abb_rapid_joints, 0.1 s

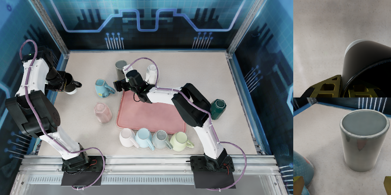R joints 47 129 86 16 9 12, 440 133 98, 71 54 -45, 55 -83 -12, 93. L joints 19 102 91 -70 -2 -67, 341 432 155, 12 10 -99, 99 -7 12, 6. Camera -115 0 850, 50 1 -87, 0 -100 -1
T_ROB_R: MoveAbsJ [47.4,128.9,85.9,16.1,9.1,11.6], vmax, fine, tool0;
T_ROB_R: g_MoveTo 93.0;
T_ROB_L: MoveAbsJ [19.4,102.1,90.7,-69.6,-2.4,-67.2], vmax, fine, tool0;
T_ROB_L: g_MoveTo 5.7;

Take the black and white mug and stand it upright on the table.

T_ROB_R: MoveAbsJ [47.6,131.6,86.7,20.1,18.6,7.5], vmax, fine, tool0;
T_ROB_L: MoveAbsJ [19.9,102.2,88.1,-67.3,-3.9,-70.5], vmax, fine, tool0;
T_ROB_L: g_MoveTo 0.0;
